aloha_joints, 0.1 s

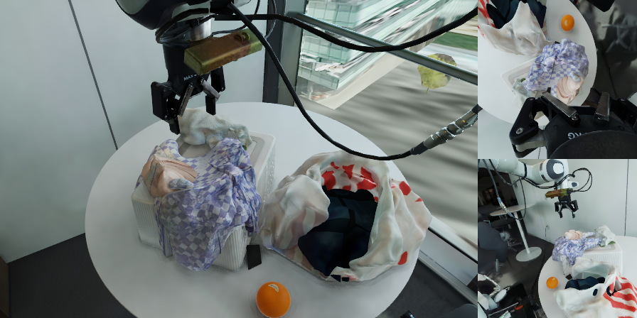R joints 32 15 -11 -91 3 105 -7, 590 243 364, -1 0 -100, -45 89 0, 88. Camera 77 340 706, 72 -27 -64, -35 -94 0
[0.562, 0.253, -0.198, -1.591, 0.052, 1.840, -0.125, 1.00]

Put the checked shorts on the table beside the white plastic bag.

[0.563, 0.275, -0.197, -1.744, 0.059, 2.025, -0.108, 1.00]
